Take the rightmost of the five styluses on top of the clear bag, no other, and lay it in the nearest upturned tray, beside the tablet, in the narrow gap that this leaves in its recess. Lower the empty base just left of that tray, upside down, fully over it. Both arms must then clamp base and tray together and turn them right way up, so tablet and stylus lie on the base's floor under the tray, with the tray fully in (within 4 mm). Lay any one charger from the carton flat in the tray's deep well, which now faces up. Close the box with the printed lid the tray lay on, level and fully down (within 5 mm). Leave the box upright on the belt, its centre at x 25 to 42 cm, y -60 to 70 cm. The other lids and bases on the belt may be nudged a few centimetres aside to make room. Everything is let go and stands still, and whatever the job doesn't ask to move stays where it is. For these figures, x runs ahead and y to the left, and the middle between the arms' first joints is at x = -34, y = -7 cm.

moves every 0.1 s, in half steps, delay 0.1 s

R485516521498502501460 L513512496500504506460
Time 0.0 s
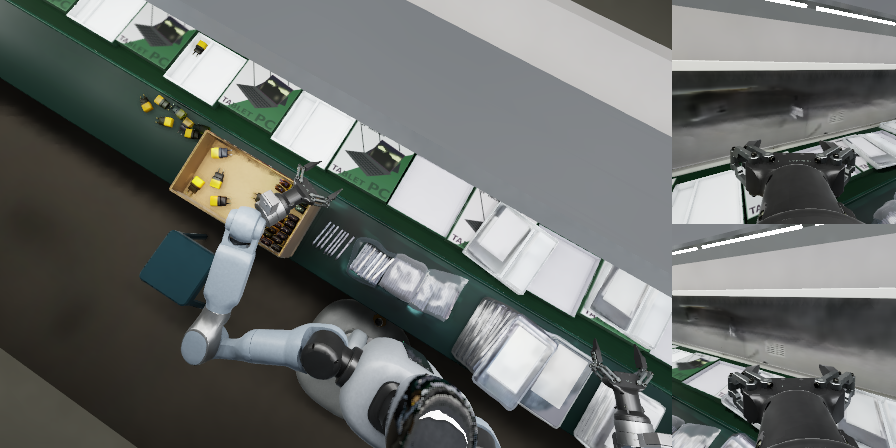C579 R685743218514530594599500485103e620753084 L500745338578526556559498419104e409754217

R472532541494504502460 L525524493499510513460
R457538554492500502460e511464495 L535532490500512515460e488450518
R455536554494500502460e515452494 L533532493500510515460e486442518
R456544552492502500460 L531534493498510517460
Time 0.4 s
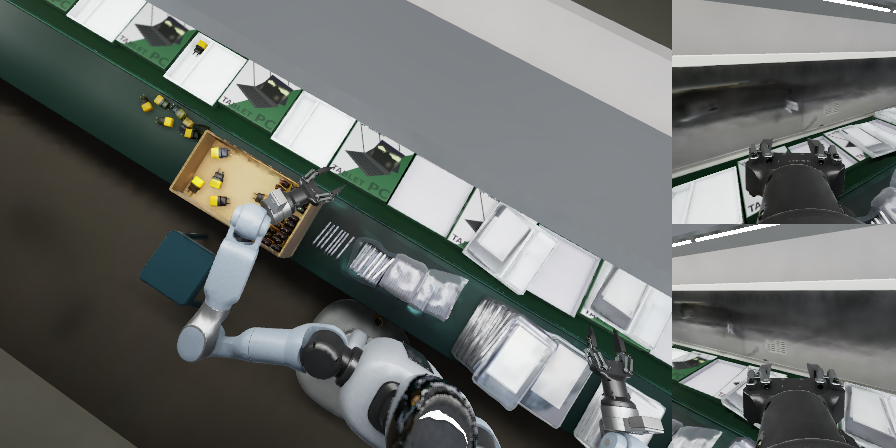C579 R679750228517534592598500482044e622750084 L506751337579535551553504415045e407748221

R456542552492502502466 L533530491498512515471
R455538554494500502481 L533530491498512515486
R457540554494502502492e537458513 L529532494500512515495e498460530
R457538554494502502500e542454517 L531530491500512515500e498458530
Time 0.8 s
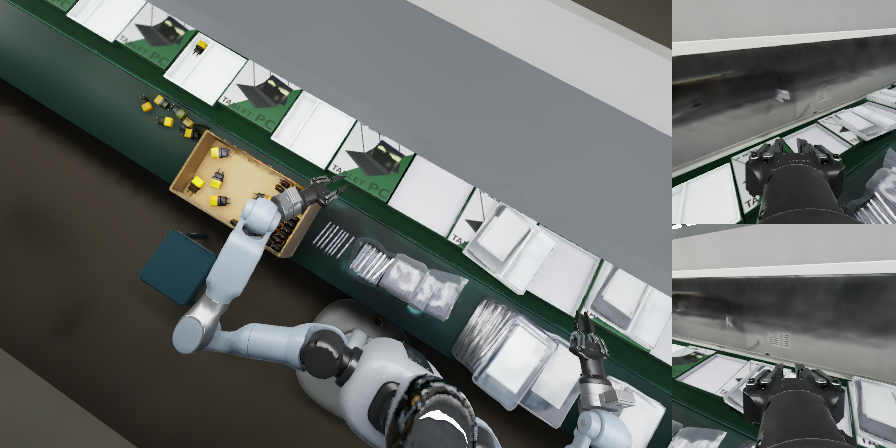C579 R673757238519537591598501479018e627744086 L512756335579542545546508411024e407742226

R456542552492500500500 L529532492498510515500
R458540551492502502500 L531532491498510517500
R458540551492502502500 L533530491498512515500
R456540552492500502500 L533530491500512515500
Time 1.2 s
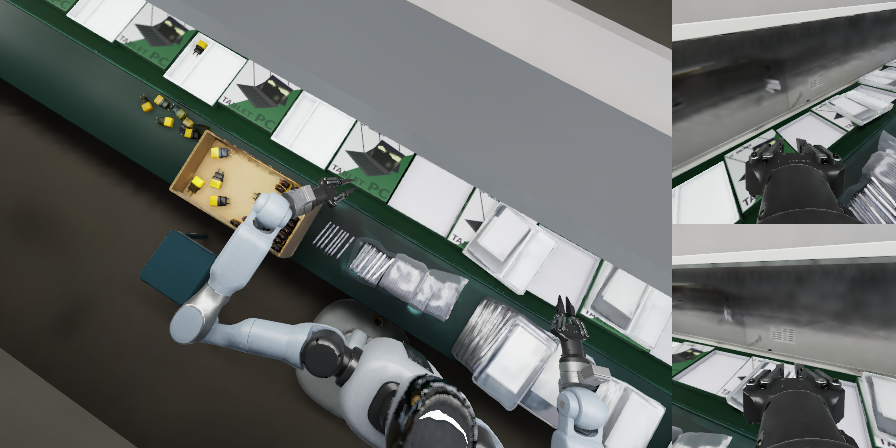C579 R665765248521542588597500477017e637737092 L518762334577551538538512408023e407736233

R456540552492502502500 L531530493500512515500e508472537
R458540551494502502500 L531530491498512515500e509472539
R453540546492500502500 L531532491498512515500
R452542542490502503500 L531534491500510516500
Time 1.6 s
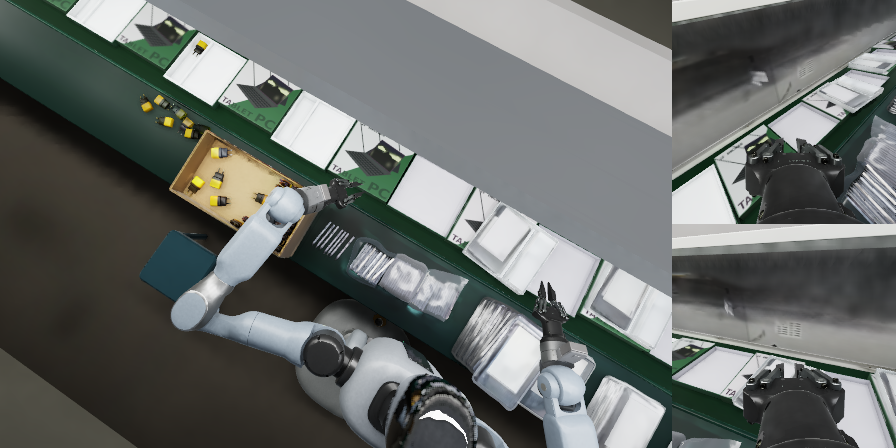C579 R658772258522546586597500475017e649731104 L525768332574559532529515405023e409732241

R452536542492502502500 L529530494500510515500
R443534534491500505500 L533528491500512515500
R439532527489498505500 L531530491498512515500
R437528526491498505500 L531528491498510515500
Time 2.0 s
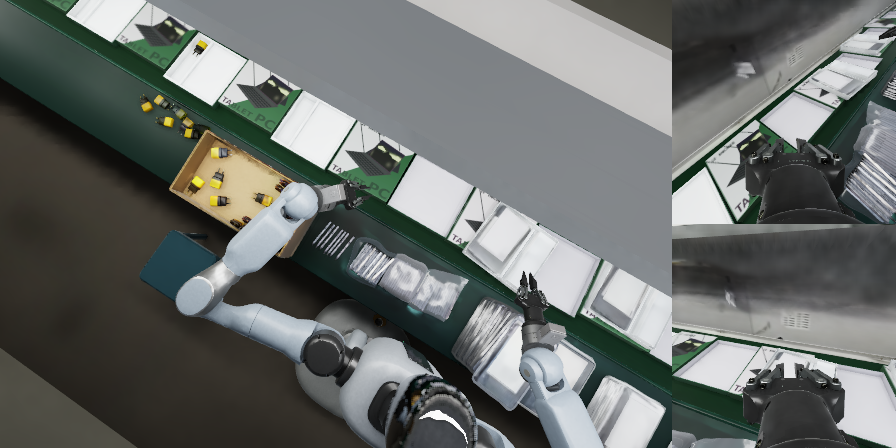C579 R647779266522552582597501474017e658725119 L531775331569567526519517403023e413731250

R436526522491498505500 L529528494500510515500
R430526517489498505500 L531528493500512515500
R430524517489498505500 L529530494500512515500
R430522517489498505500 L529530494500510515500
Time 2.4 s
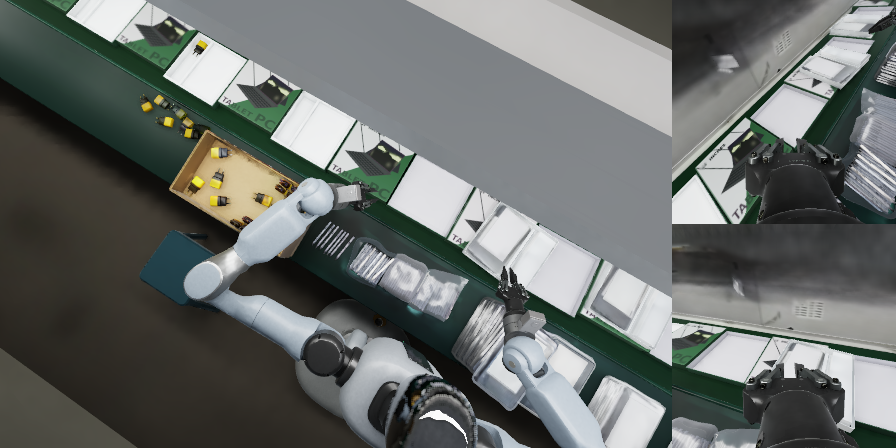C579 R634784270519559578597503474017e664720134 L537780330564574521510519402023e418730259

R430524517490498507500 L529532492498510515500
R431522519491498507500e513494586 L530532490498512515500
R433524519491498505500 L529532494498510515500
R430524517489498505500 L529530494498510515500
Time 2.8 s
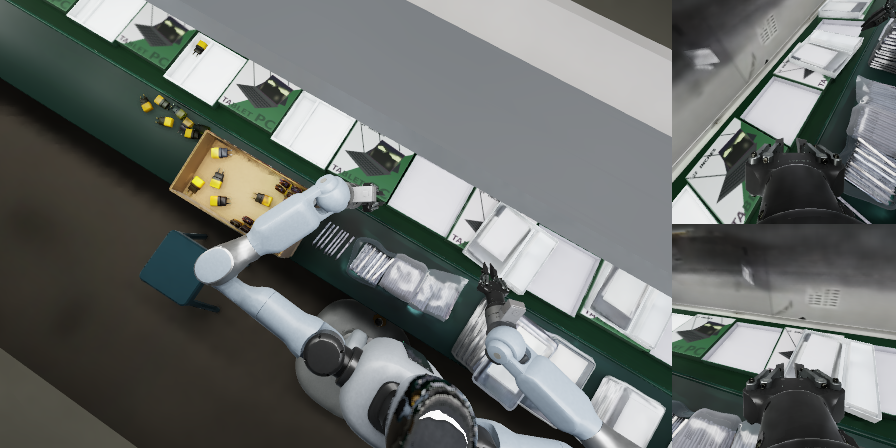C579 R620789273516565574597506475017e667717152 L543787328557581515500518402023e424727268

R433522519489498505500 L528526496500510515500
R435520520491498507500 L529522498502510514500
R435524520491500507500 L531526498500510515500
R436524518489500505500 L530528496500510516500
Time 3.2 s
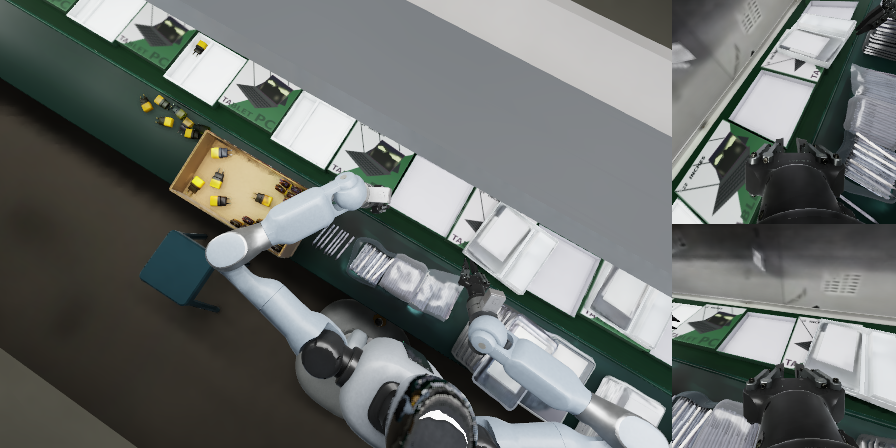C579 R606793277512571569596508475017e666716171 L549793326549586510490517402023e433721277

R434522518489500505500 L528528496500510516500
R435522520490500507500 L528528496500510515500
R434524518490500507500 L528526496500510515500
R438524509490504509500 L529532494498510515500
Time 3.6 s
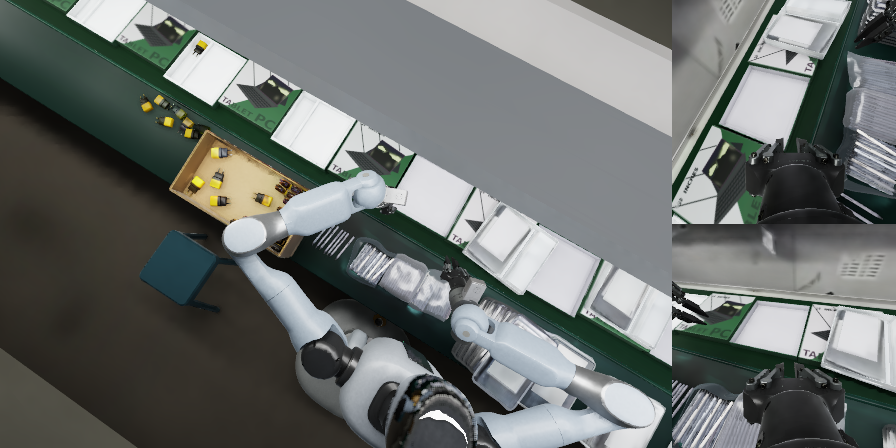C579 R593798280509577563596510474017e662717188 L556798325540591508481517403023e444713285

R434524502491508511500 L529534494498512517500
R439524496491508511500 L528530494500510515500e571452526
R437524490489510513500 L526530495500510515500e575446523
R439526482488516516500e469508554 L525528499500510516500
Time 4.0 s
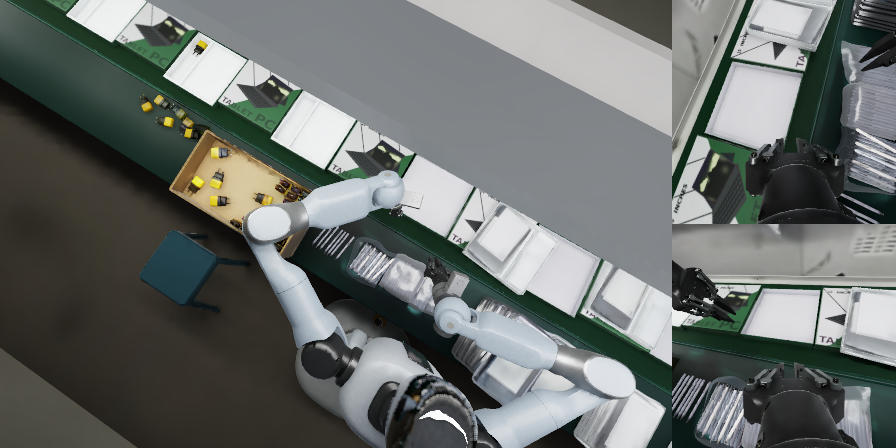C579 R580803279506582557593516467017e656720201 L562805323531595504472513405023e458707291

R438526480490516517500e469506552 L529526498500510515500
R442526479490516515500 L528530496500510515500
R441528475488518516500 L528532496500510515500e592460510
R435526476488516518500 L529530494500510515500e597454504
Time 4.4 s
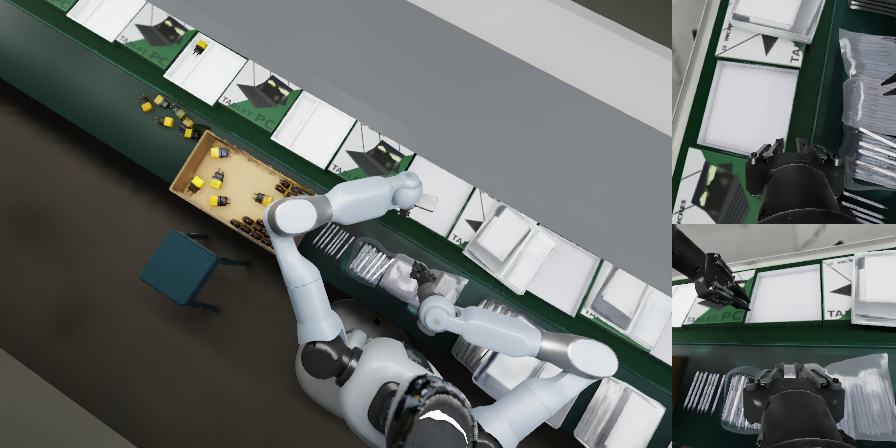C579 R567808274502587550586524454017e650724211 L568811322521598501463509407023e474701294

R437526476488516518500 L526526503502510516500
R440528477488516518500 L529526500500510515500
R442526479490516515500 L526528497500510515500
R465516485492510510500 L515520500500506508500e566476492
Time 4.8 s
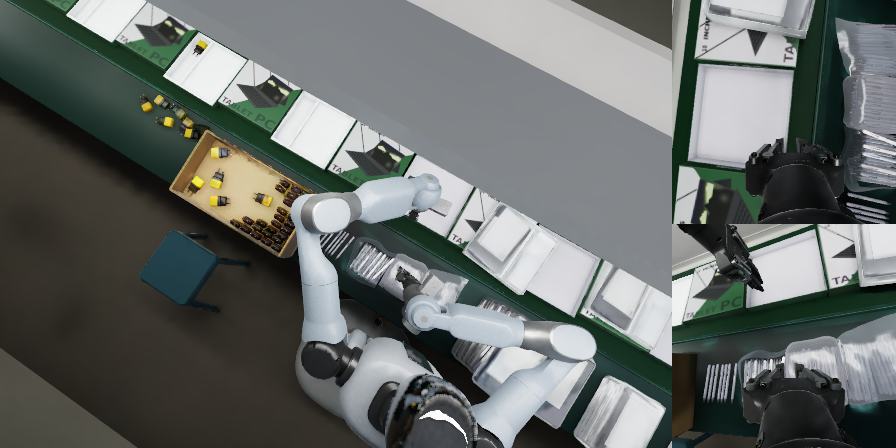C579 R555813270497590543576530443017e645732217 L574816321510599501456505410023e491696295

R470512488494508508500 L513516501500504506500e563472487
R473512491494510508500 L510512508502506508500
R470514488494508508500 L515510502500506506500
R479510491496506507500 L510512499500504506500
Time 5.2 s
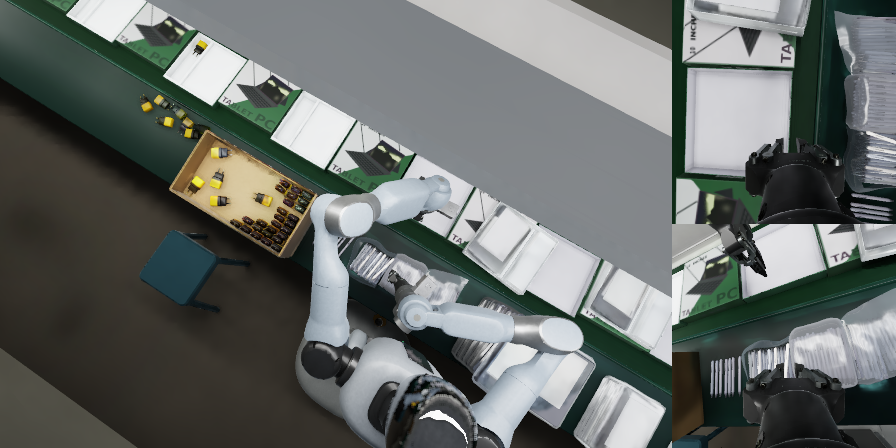C579 R549815268494592540571532437017e642736220 L577818321506600500452503412023e502693293

R481508491497504505500 L506510500e544486486
R484508494497504505500 L506508498499502504500e543480484
R486508494497504505500e494522502 L504504505502502506500
R488506495497504505500 L507504502
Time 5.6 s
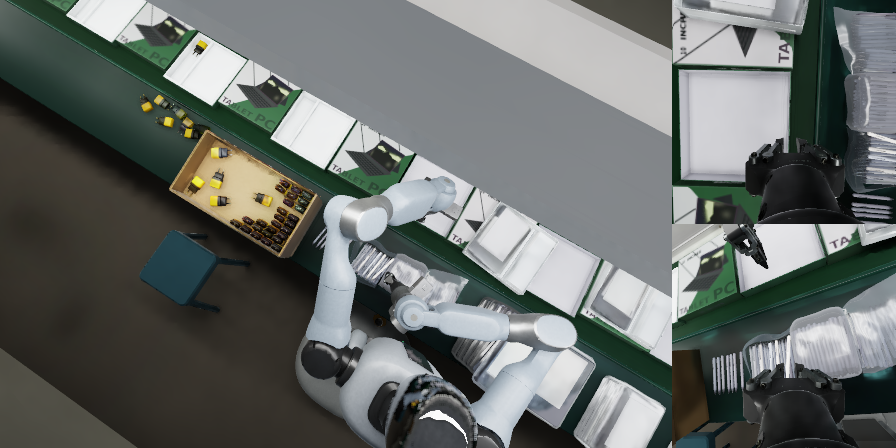C579 R546817266491592538568534435017e640740221 L578820321503600500451501413023e509692291

R486506495497504503500 L506506498501502502500
R489504497497504503500 L503508497499504502500
R493504498 L503504497e521496492
Le515494494
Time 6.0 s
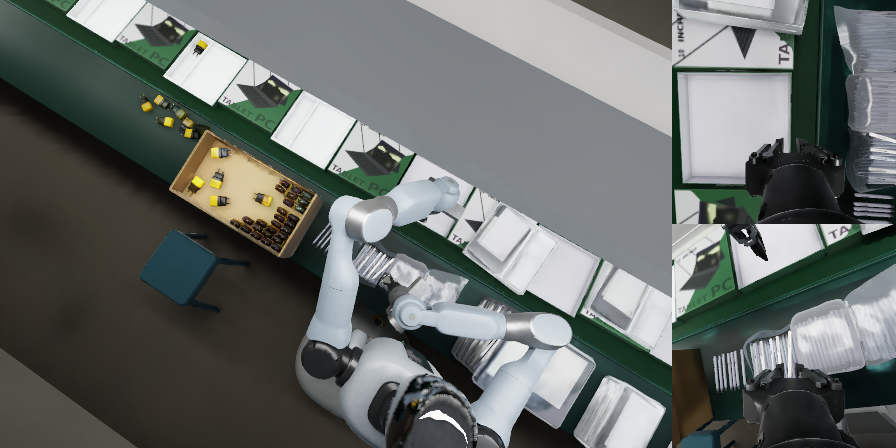C579 R544818265490592537566534433017e639742222 L579821320502600499449500414023e511692291

hold
hold
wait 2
R501526510 L503530497
R499552519 L504560493
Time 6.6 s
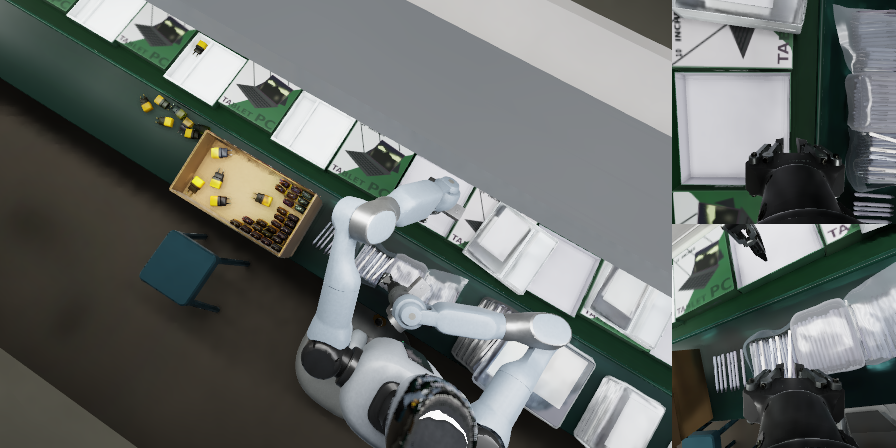C579 R544819266490592537566534433017e639743222 L579822321502600500449501414023e513693291

R501544512 L501552487
R501536512 L499542490
R499540519 L503544497
R500544516 L500550492
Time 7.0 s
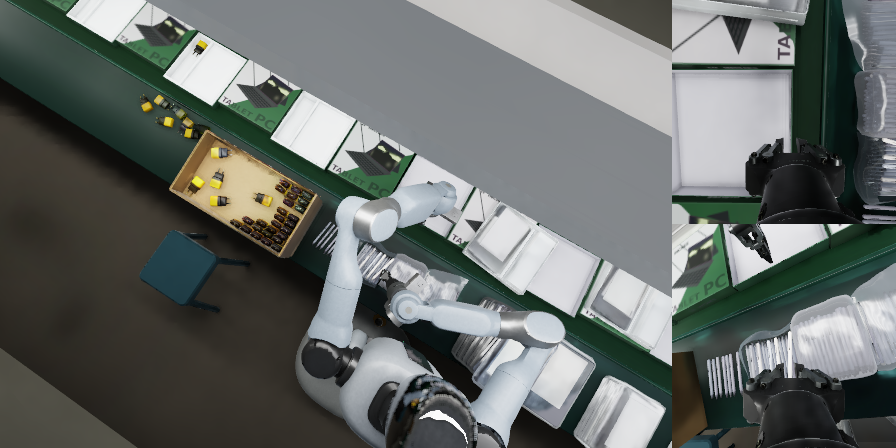C579 R544828270490592537566534433017e638747221 L580832320502600500449501414023e515698292

R499536513 L500542492499498502500
R499526511 L501530498
R500520506 L499526498
R499510504502498499482 L499516498500500500477
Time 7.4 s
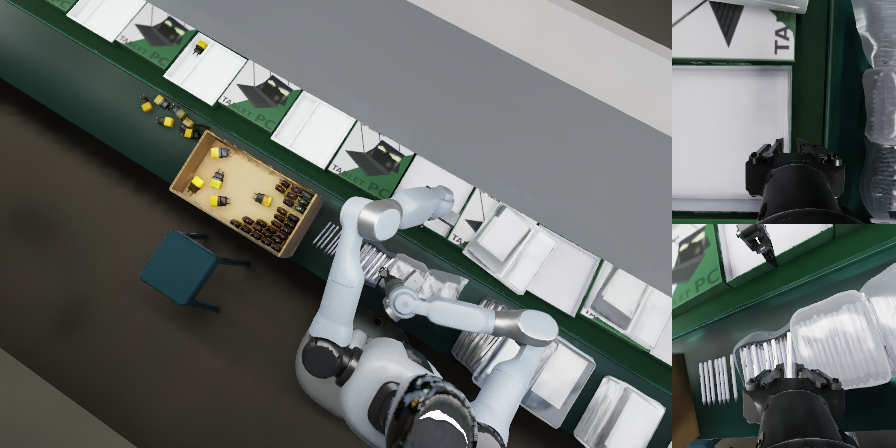C579 R544833272490593537566534432017e637750221 L580839319501600500450500413023e517702294

R499504502502498499482 L499508498500500500477
R500504500500500500490 L499502496500500500486
R499502498500500500493 L499502496
R499502498500500500493 L499502496
